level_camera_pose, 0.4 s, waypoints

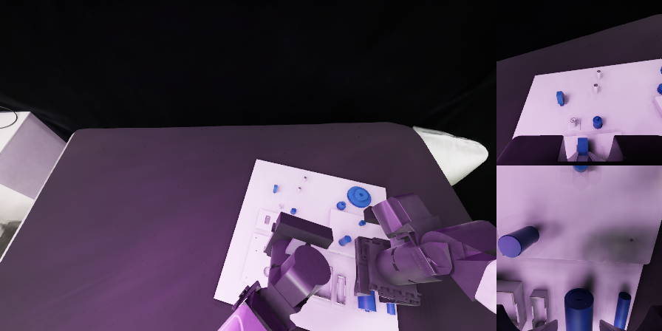R 250 507 8, -1 100 0, 98 1 -21, 48. L 82 512 150, 20 40 89, 95 15 -28, 9. Camera 547, 0 84 54, 100 0 0
R562627252499600500598501479048 L521628287520540589595515472009

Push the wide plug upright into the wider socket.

R563627252500600500598500478049 L521629287522538590595512472000
